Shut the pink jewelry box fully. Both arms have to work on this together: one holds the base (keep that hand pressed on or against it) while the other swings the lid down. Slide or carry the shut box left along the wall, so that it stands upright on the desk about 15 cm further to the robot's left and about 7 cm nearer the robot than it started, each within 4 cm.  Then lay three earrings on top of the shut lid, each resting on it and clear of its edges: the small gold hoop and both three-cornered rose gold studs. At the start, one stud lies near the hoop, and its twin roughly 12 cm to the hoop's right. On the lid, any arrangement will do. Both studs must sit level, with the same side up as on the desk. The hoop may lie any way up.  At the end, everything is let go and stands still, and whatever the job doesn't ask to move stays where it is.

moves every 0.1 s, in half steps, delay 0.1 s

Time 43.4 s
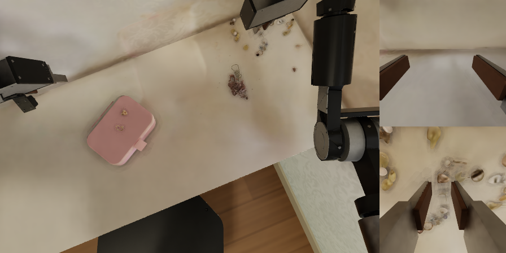C579 R542656345500599515594495534021e562616261 L411632297506593535405516473074e361630255

R500504504495512502500
R499502506496512503500e481486505
R499502506496510503500e481486505
R498504503495508502500
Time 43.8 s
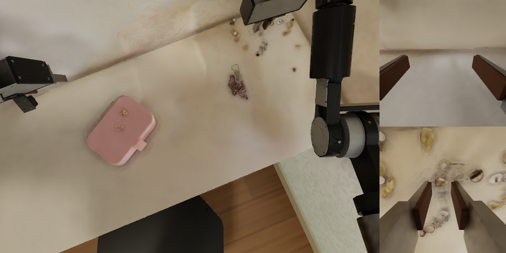C579 R542657346500599511596498526021e560613262 L411632297506593535405516473074e361630255

hold
hold
R500502500
R500504500
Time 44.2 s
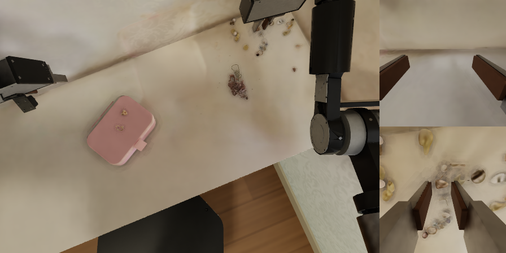C579 R542657347499600509597498524021e559612263 L411632297506593535405516473074e361630255

R500506500
R500506500
R500506500e486504497
R500506500e484504496
R497506498
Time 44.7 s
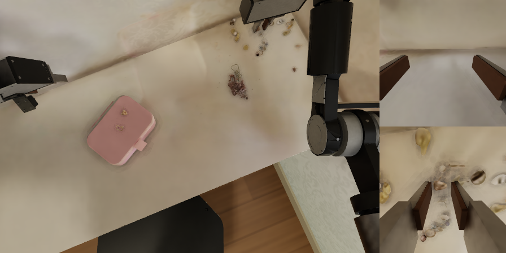C579 R542658347500600509597498524021e558612263 L411632297506593535405516473074e361630255

R500506500
R500506500
hold
hold
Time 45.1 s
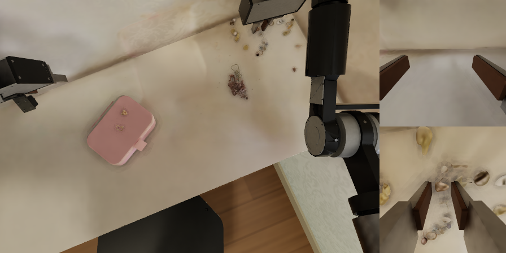C579 R542659347499600510597498524021e557612262 L411632297506593535405516473074e361630255

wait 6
R500500500
R500500500500500500495
R500500500500500500495
R500502500499500502495
R500502500499500502495
R500500500500500500495
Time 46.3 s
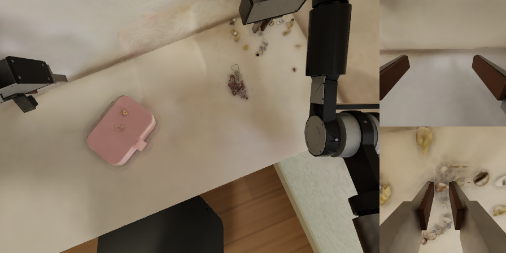C579 R542659347499600510597499523016e557612262 L411632297506593535405516473074e361630255

R500500500500500500495
R501500498500500500495
R501500498500500500495
R500500500500500500495
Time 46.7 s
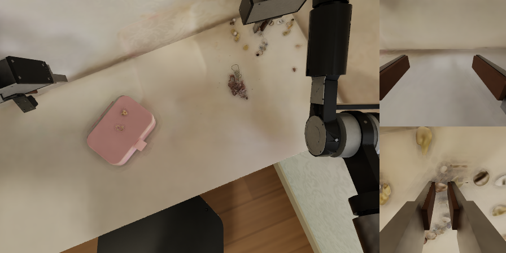C579 R542659347499600510597499524013e557612262 L411632297506593535405516473074e361630255

R500492500500500500508
R500484500
R499478502
R499474502
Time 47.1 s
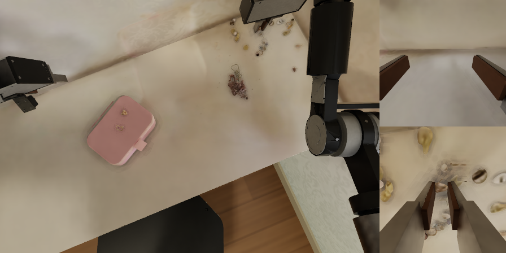C579 R542657346499600509597499524013e557612263 L411632297506593535405516473074e361630255

R499470502
R499470502e486488504
R502478501e485490503
R497490501
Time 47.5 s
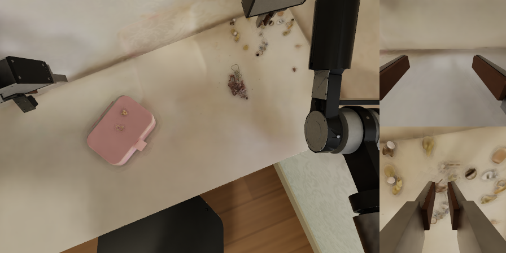C579 R542652347499600509597499523013e556609264 L411632297506593535405516473074e361630255

hold
hold
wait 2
R475498491500494500500e489504496
R404494462500474500500e460518485
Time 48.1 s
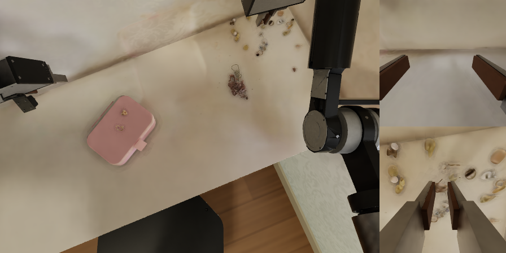C579 R540651346499600509597499524013e554610263 L411632297506593535405516473074e361630255

R319490419501450498500e428532469
R259486369501430498500e405542453
R238484321500416500500e394542440
R250480284499412502500e396538432
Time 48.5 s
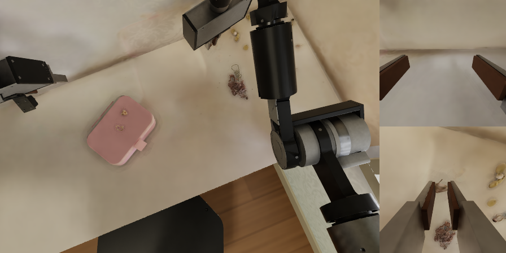C579 R499648323495600508578499563013e539616256 L411632297506593535405516473074e361630255

R293478276499416502500e407530432
R354482306500430500500e429522442
R419490379502458501500e458512465
R472496457502486501500e485504487
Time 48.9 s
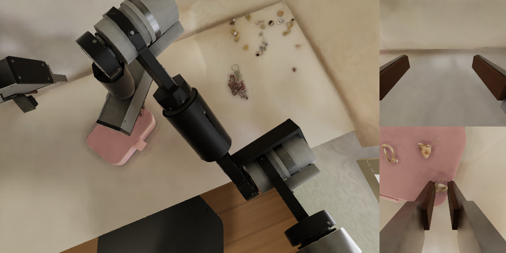C579 R462644283492600504535499594013e522621244 L411632297506593535405516473074e361630255

R495500493
hold
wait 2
R500508500
R500516500
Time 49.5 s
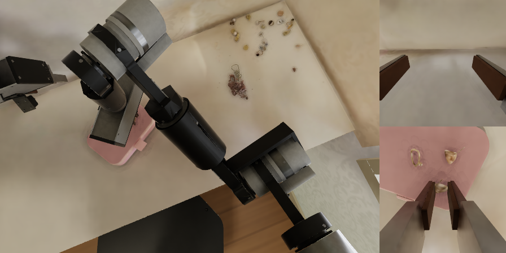C579 R458643277491600504529499596013e520622242 L411632297506593535405516473074e361630255

R501512498
R501508498
R500508500e514496512
R500504500500498500514e513494514
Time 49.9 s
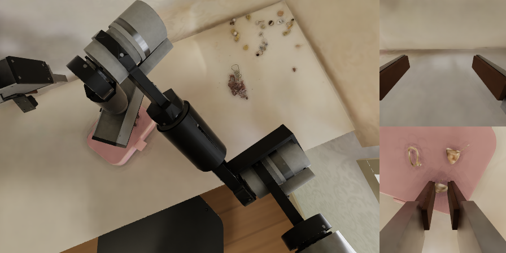C579 R458646277491599504529499596013e521624242 L411632297506593535405516473074e361630255

R503500504501500498509
hold
hold
hold
